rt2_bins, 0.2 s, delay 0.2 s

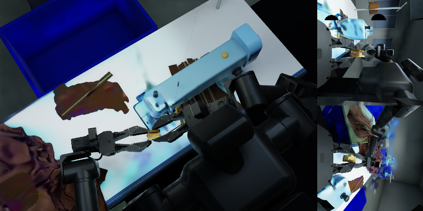R 244 71 213, 25 85 -45, 96 -28 1, 34. L 263 103 165, -42 -91 0, -91 42 0, 32. Camera -49 268 1531, 27 -18 -95, -56 -83 0

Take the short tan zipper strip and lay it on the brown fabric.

0 129 132 120 132 127 128 179 130 134 126 162 113 127 206
